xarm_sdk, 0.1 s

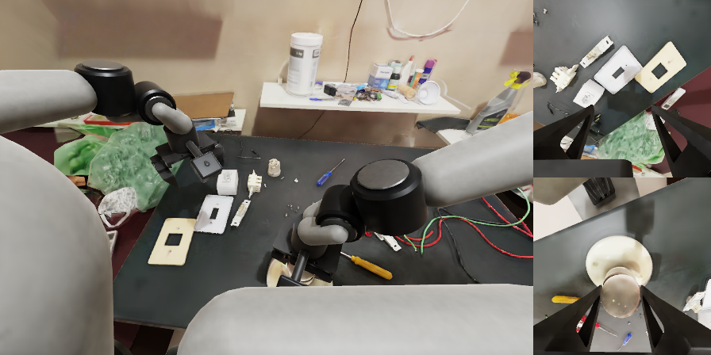R 232 -11 75, -1 1 -100, 43 90 1, 57. L 417 219 134, -1 0 -100, -64 77 1, 89. Base. Camera 66 60 487, 70 -1 -71, -1 -100 0
right.set_servo_cartesian([232.2, -10.6, 75.4, 179.7, -1.1, 154.5])
right.set_gripper_position(541)
left.set_servo_cartesian([416.8, 218.8, 134.0, 179.5, -0.6, -140.2])
left.set_gripper_position(844)
base.move(0.0, 0.0, 0.0)

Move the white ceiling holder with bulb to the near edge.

right.set_servo_cartesian([234.0, -10.2, 78.4, 179.7, -0.5, 154.5])
right.set_gripper_position(475)
left.set_servo_cartesian([416.5, 218.6, 133.8, 179.5, -0.6, -140.2])
